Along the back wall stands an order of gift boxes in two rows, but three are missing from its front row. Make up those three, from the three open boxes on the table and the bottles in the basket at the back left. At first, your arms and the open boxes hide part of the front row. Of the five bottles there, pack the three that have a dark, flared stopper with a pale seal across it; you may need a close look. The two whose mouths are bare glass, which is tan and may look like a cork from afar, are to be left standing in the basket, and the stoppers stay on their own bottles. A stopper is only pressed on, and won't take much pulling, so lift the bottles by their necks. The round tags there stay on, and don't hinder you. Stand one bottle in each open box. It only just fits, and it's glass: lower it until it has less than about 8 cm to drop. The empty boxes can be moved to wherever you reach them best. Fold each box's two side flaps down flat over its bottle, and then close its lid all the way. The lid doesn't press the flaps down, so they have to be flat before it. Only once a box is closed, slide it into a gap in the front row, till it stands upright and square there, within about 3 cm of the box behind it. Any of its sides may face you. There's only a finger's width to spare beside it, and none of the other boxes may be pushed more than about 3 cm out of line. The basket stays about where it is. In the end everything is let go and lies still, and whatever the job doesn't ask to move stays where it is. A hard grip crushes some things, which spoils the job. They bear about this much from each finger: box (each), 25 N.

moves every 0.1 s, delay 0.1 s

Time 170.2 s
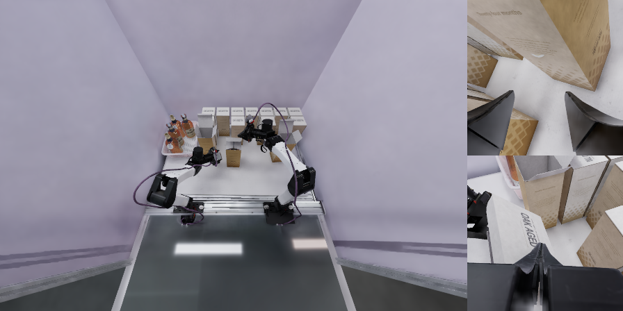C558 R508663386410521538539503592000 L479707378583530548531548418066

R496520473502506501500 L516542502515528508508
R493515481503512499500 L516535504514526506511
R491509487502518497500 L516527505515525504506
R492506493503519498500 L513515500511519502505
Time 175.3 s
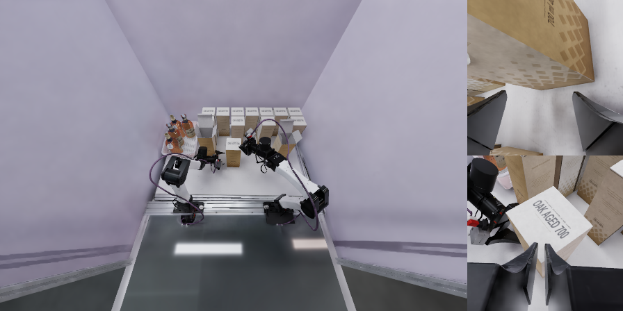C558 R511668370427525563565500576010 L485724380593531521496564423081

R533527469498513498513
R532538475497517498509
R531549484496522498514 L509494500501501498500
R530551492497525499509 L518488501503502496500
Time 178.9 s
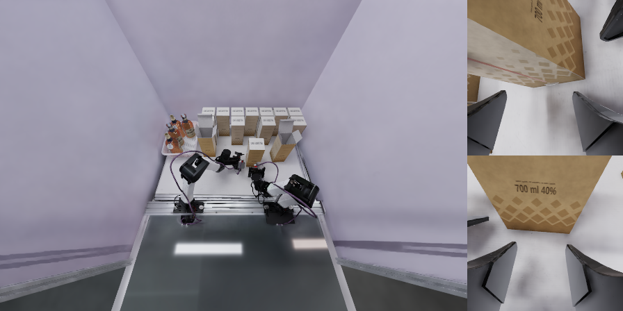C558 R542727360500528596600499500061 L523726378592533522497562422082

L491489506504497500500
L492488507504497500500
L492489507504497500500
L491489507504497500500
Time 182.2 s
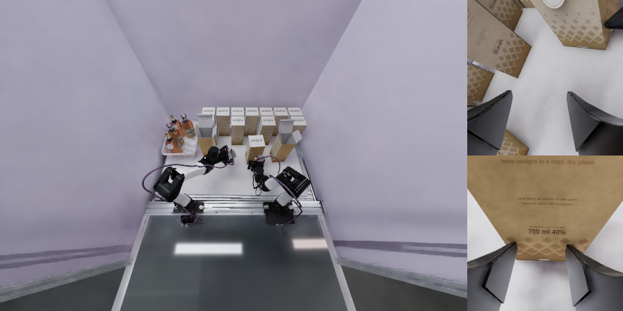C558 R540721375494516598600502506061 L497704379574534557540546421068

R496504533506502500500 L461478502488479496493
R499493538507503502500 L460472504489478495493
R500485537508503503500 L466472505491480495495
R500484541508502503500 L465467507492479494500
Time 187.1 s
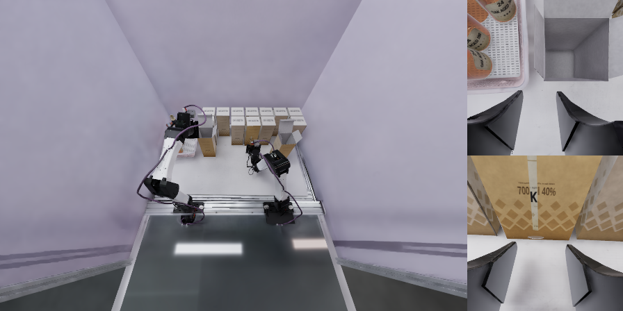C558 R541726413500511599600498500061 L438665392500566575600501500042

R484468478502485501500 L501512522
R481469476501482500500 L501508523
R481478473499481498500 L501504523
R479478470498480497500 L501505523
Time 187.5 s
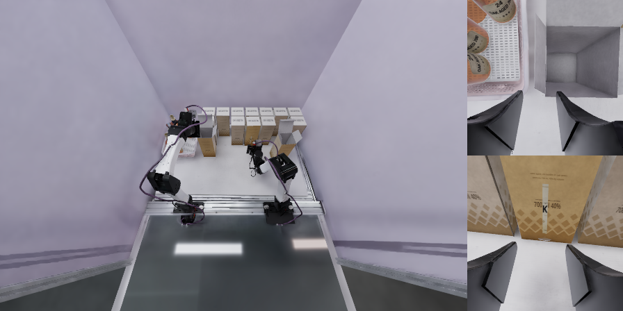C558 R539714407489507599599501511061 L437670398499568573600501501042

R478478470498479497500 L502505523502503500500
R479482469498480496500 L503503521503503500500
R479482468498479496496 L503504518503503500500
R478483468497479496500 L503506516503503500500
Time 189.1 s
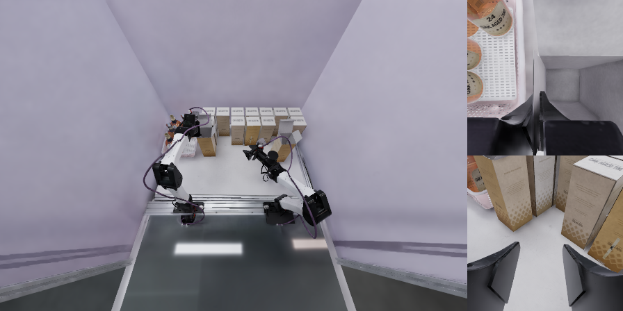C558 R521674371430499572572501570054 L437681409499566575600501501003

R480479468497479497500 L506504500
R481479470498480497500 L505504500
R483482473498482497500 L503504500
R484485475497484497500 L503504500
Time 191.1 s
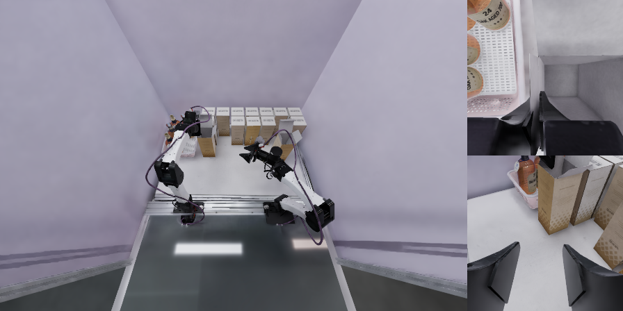C558 R513663358413502550550501587054 L438681408499571570600502499003

L499477503507500499500
L499477503507500499500
L499477503507500499500
L499477503507499499500
L499478503507499499500
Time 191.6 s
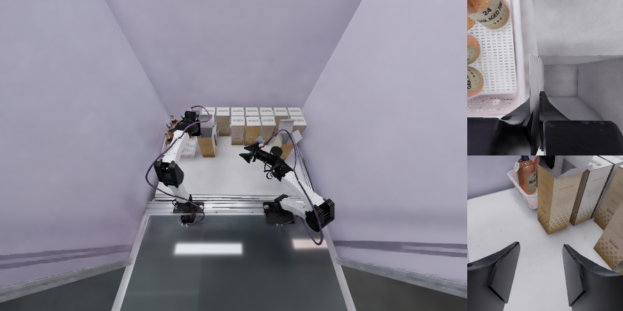C558 R513663358413502550550501587054 L438680408499571570600502499003

L499481502506499499500
L499485501505499499500
L499487500505499499500
L499488500504499500500
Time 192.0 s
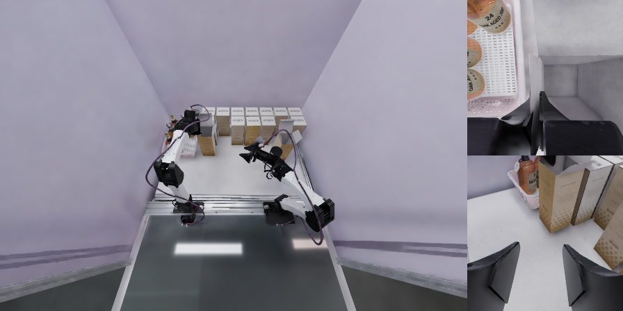C558 R513663358413502550550501587054 L438678409500570572600502499003

L499490501504500500500
L500494501
hold
L500503501
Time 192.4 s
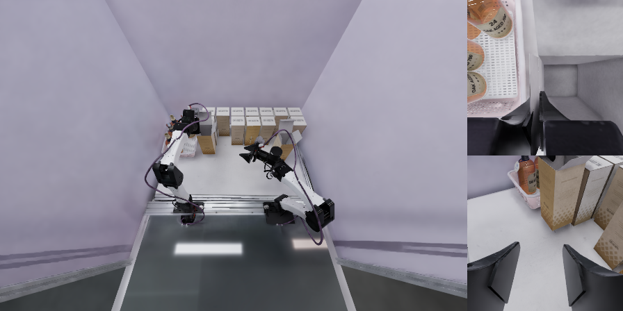C558 R513663358413502550550501587054 L438675409500567575600501499003

L500504501
L500504500
L500504500
L500504500
L500504500
L500504500
L500504500
L500504500
L510504492
L519504485
L530504476
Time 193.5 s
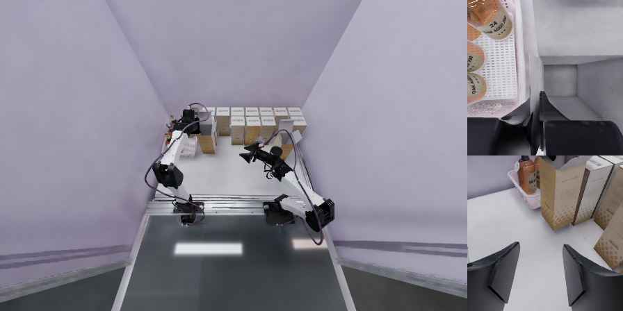C558 R513662358413502550550501587054 L439675409500567575600501498003

L535500470
L534495468501496499500
L531494468501494499500
L529498468500493499500
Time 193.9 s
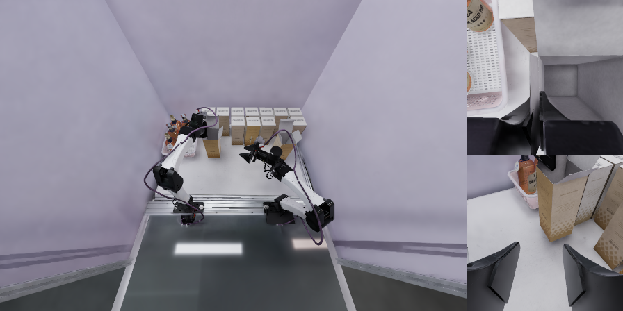C558 R513662358413502550550501587054 L452675401503567574600502494003

L528503467499493500500
L525506467498493500500
L520506470498493501500
L513504475498493501500
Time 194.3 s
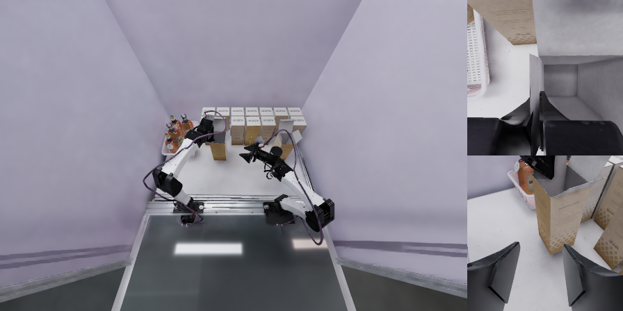C558 R513662358413502550550501587054 L464674392504565575600501493003

L506508480498493501500
L502512483498493501500
L499514485498493501500
L497514489499494501500
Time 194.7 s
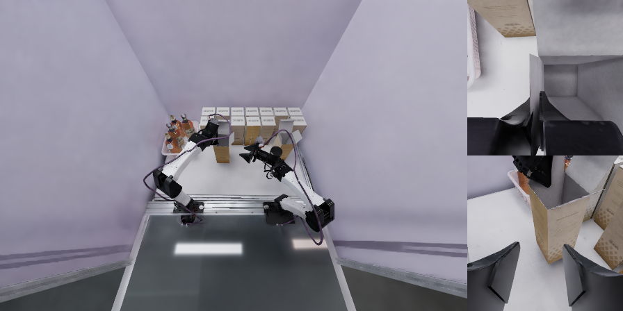C558 R513662358413502550550501587054 L469676387503566575600501495003

L495511494500495501500
L494509497501495501500
L494507499501495500500
L495507499502496500500
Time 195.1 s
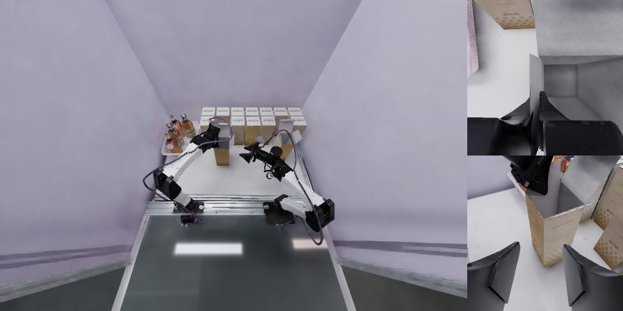C558 R513662358413502550550501587054 L469680385501568574600502496003

L495507499502496500500
L496505498501496500500
L496505498500497500500
L496505498500497501500
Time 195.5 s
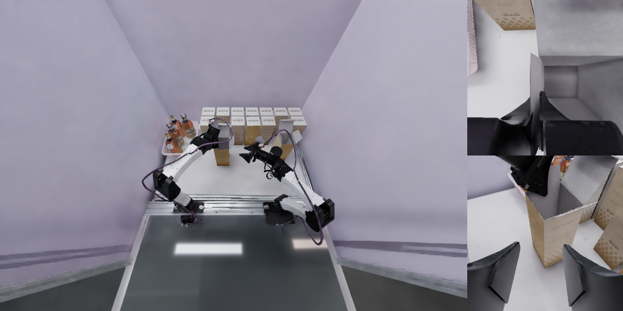C558 R513662358413502550550501587054 L469681385501566575600501497003

L496505498500497501500
L496505498499497501500
L496505497499497501500
L496504497499497501500
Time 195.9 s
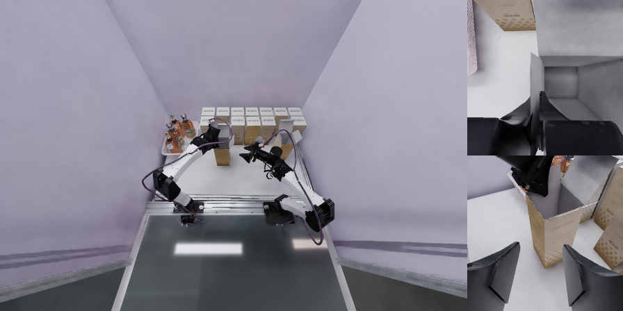C558 R513662358413502550550501587054 L469681386501566575600501498003

L497504497
L497504497
L498504497
L498504498
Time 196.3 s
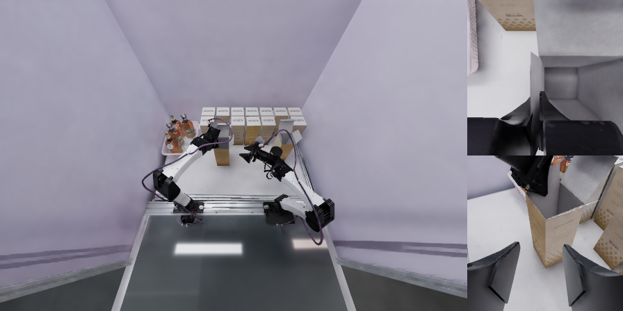C558 R513662358413502550550501587054 L468681386499565576600501500003

L499504498
L499504498
L499504498
L499504498
L499504498
L499504498
L499504498
L499504498
L499504498498501501510
L499504498498501501510
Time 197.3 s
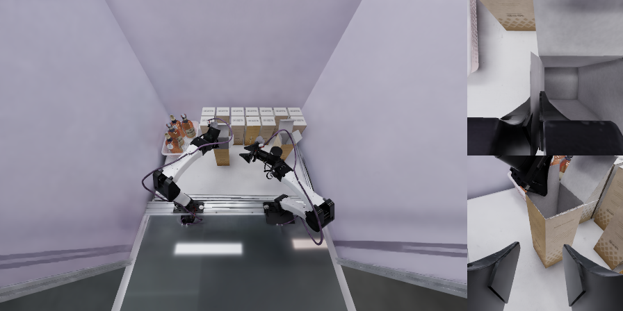C558 R513662358413502550550501587054 L468681385499565576600501501004

L500502499499501501508
L503496504
L504493506503500498500
L504493506503500498500
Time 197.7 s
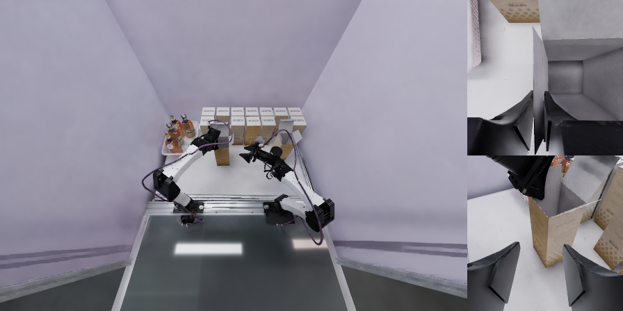C558 R513662358413502550550501587054 L467684383497568573600504500012

L504488505503500498511
L504482504503501498511
L499465502503500498508
L493452498
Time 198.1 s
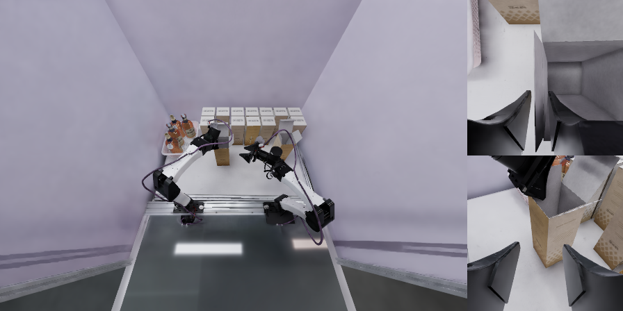C558 R513662358413502550550501587054 L467682384498567574600503500023

L481456495
L471469491
L461482485497501502500
L458479478497501502500
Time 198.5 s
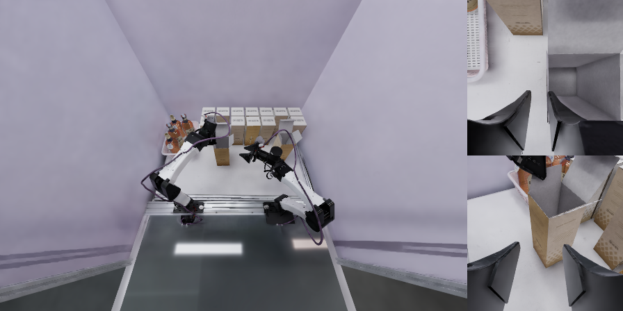C558 R513662358413502550550501587054 L464670384499566575600501501023

L461478486503501500500
L463483497507500500500
L466495515510499500507
L470506529511498501506
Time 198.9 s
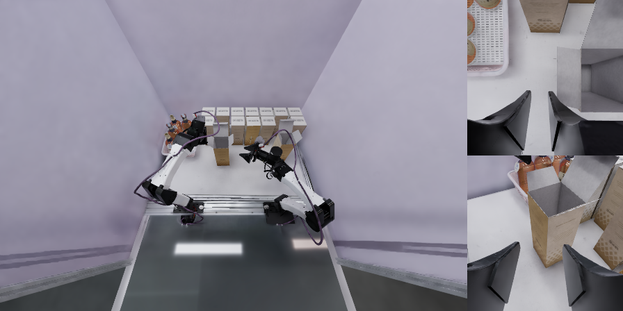C558 R513662358413502550550501587054 L449665382496564577600501504024

L475509539513498501508
L477505543516499500500
L477502545517498500506
L477500547518498500500
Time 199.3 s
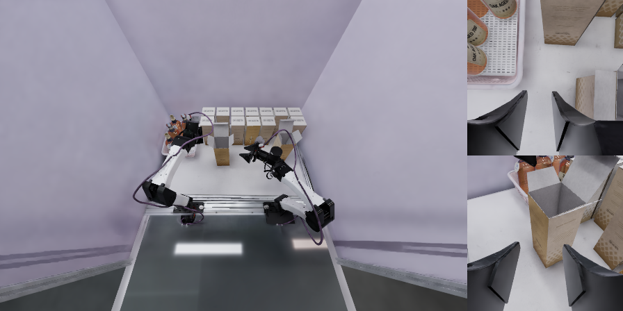C558 R513662358413502550550501587054 L442672390493560580600503507032

L477499548519498501506
L477502549518498501500
L475504548517498502506
L474502548518498502500
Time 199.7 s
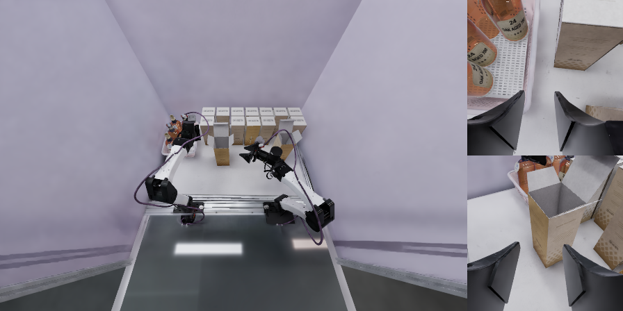C558 R513662358413502550550501587054 L434676401488550586599502512038

L474501547518498502506
L474501546518498502500
L474500545518497502506
L474500544518497502500
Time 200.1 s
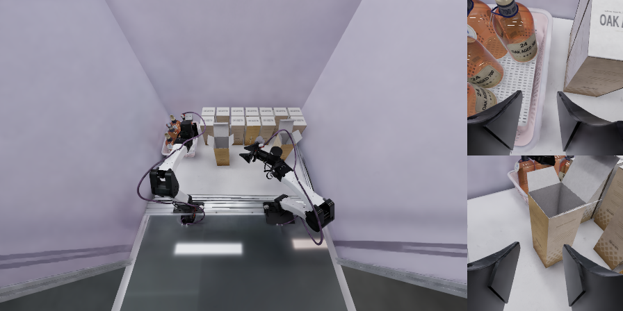C558 R513662358413502550550501587054 L426680414484539591599502516044

L473500544518497503506
L472500543519497503500
L472500543518497504506
L472500540518497504500
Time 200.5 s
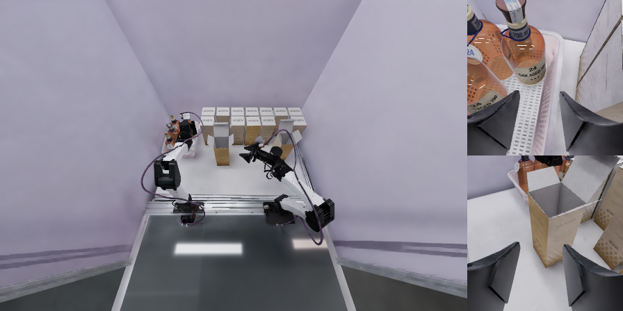C558 R513662358413502550550501587054 L418685426480528594598502521051

L480494530515498503500
L482488527515499503500
L484482525515499503500
L483481526515499503500
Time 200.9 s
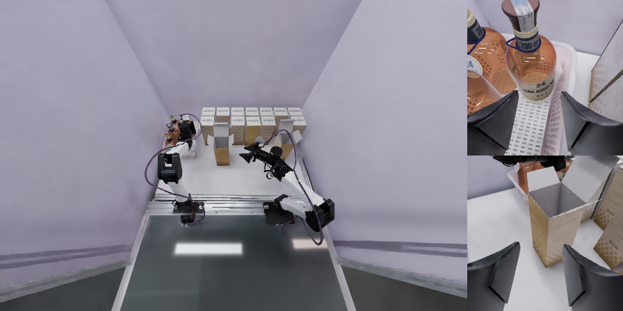C558 R513662358413502550550501587054 L413691434476521595597502524053

L484483524513499502500
L486483520512499502506
L489481517512500502506
L490480516511500502505
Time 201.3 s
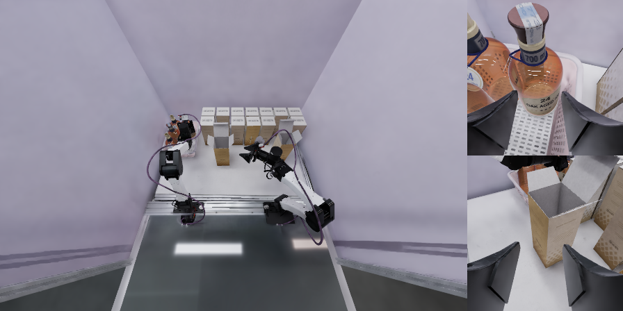C558 R513662358413502550550501587054 L409693439474515595597502526057

L490481515510500502500
L490483514509499502500
L490484514509499502500
L490485513509499502500
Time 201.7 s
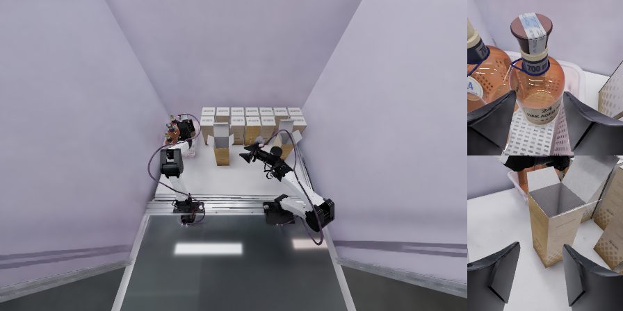C558 R513662358413502550550501587054 L408692442474511596596501526059

L491485510508500502500
L492484507507500502500
L493482506506500502500
L495482506506500502500
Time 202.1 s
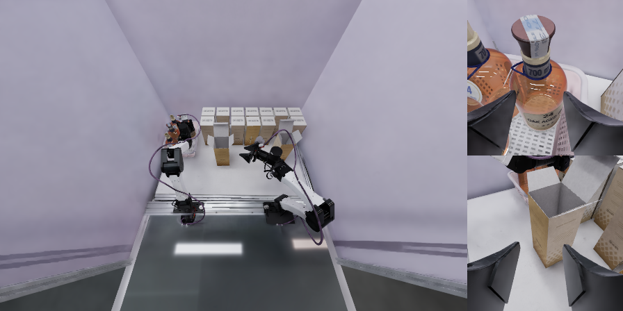C558 R513662358413502550550501587054 L407693444473509596596501527059

L495483506506500501500
L495484505506500501500
L496486504505500501500
L497492503503500501500
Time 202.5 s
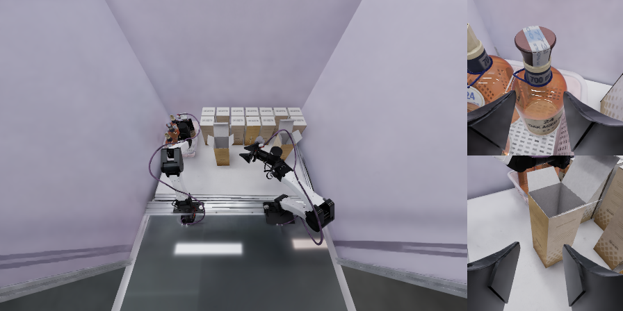C558 R513662358413502550550501587054 L406689445473505596596501527059

L499497502
hold
L501503500
L501502500
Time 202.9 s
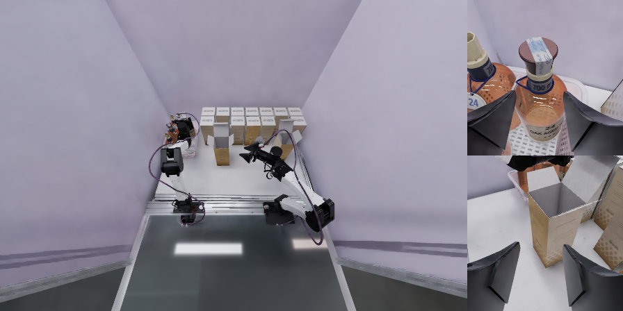C558 R513662358413502550550501587054 L405688445473503596596501527059

L500502499
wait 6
L497504509
L494506517
L494506518
L493507518
L494505515
L495502516
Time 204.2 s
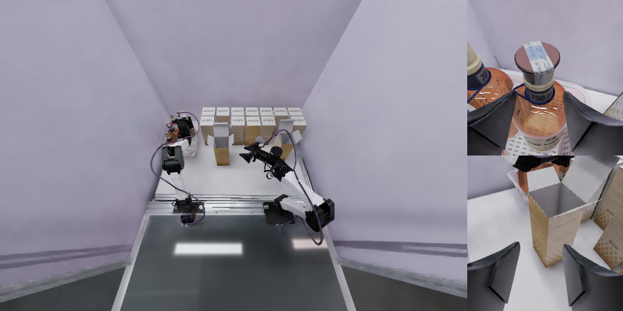C558 R513662358413502550550501587054 L404690451473503596596501527059

L496502513
L496505510
L496505509
L496504509
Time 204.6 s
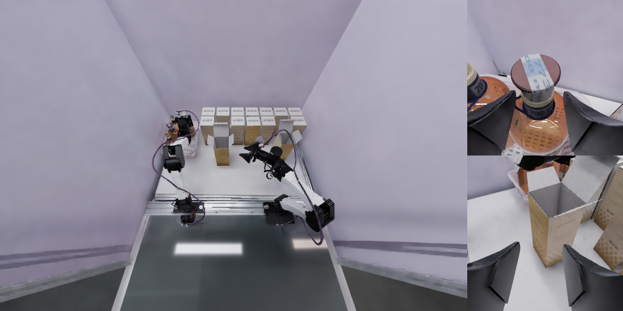C558 R513662358413502550550501587054 L403690455473502596596501527059

L496503509
L497504509
L498504506498500500476
L498504504498500500476
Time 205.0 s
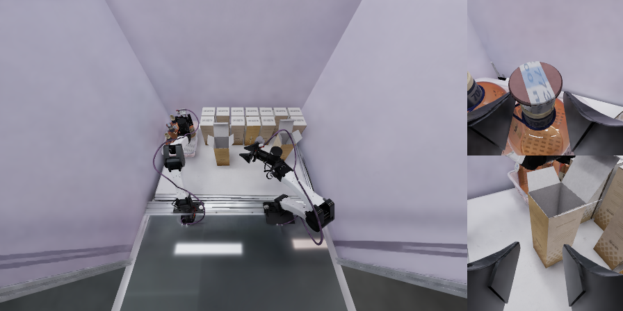C558 R513662358413502550550501587054 L402690457473502596596501527056

L499504501498500500482
L499502501
L499502501
L499502501
L499502501
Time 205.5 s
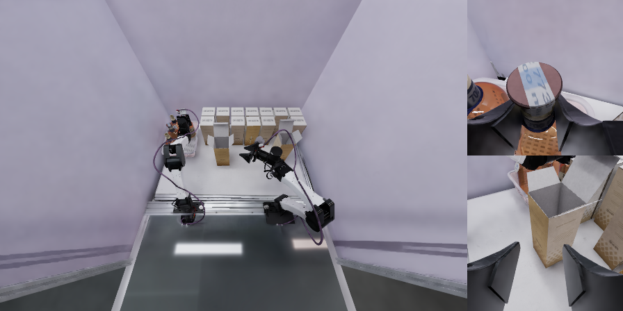C558 R513662358413502550550501587054 L402691458473503596596501527036

L499502501499500500464
L500501501499500500464
L500501500500500499468
L500501500500500500468
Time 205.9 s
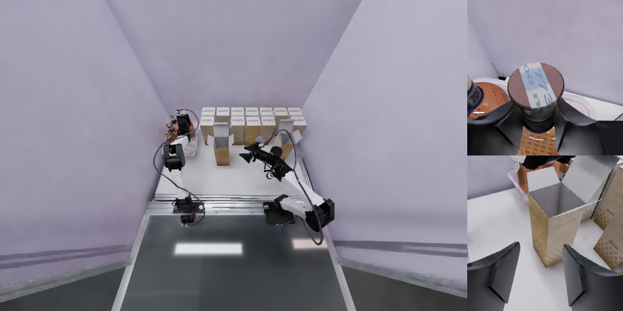C558 R513662358413502550550501587054 L401691458473503596596501527032

L500501500500500500468
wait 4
L500482501507500500490
L500464501514500501490
L500445500520500502490
L501427499527500503490
L501428499527500503490
L501428499526500503490
L501429498525500503490
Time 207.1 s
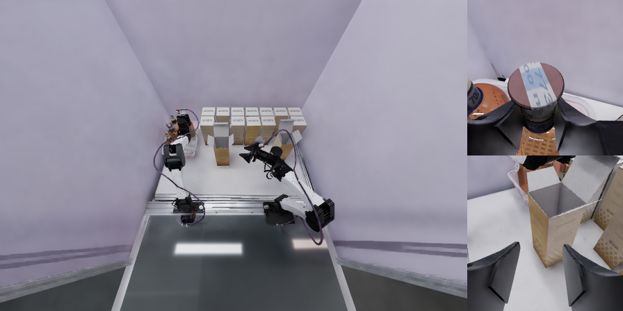C558 R513662358413502550550501587054 L401691458473502596596501527032

L501429498525500503490
L501429497525500503490
L501429497525500503490
L501430497524500502490
L501430497524500502490
L501431497524500502490
L501431497524500502490
L502415489520500502490
L502416489520500502490
L502417490520500502490
L502418490521500502490
